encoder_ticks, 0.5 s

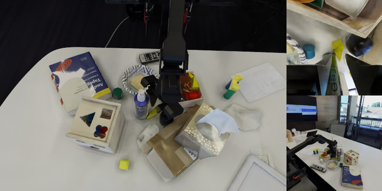R joints -3 165 127 -35 11 -127, 574 -64 47, 28 -20 -94, 83 54 13, 33. Camera 848 -110 693, -45 0 -89, -1 100 0
2013,3923,3496,1645,2171,608,33

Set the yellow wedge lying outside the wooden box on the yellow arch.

2011,3949,3524,1642,2170,607,32
